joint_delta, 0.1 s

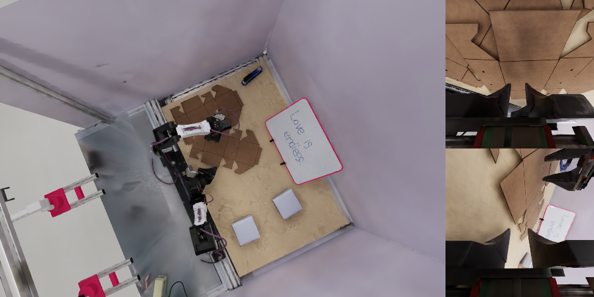R joints 78 107 43 26 30 -61, 193 73 43, 62 56 -55, 50 26 83, 41. L joints -9 99 62 -53 0 -55, 267 234 42, 0 0 -100, 73 -69 0, 36. Camera 236 43 1490, 4 8 -100, 89 -45 0

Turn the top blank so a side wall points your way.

R500503504500501500499 L500500500500500500501
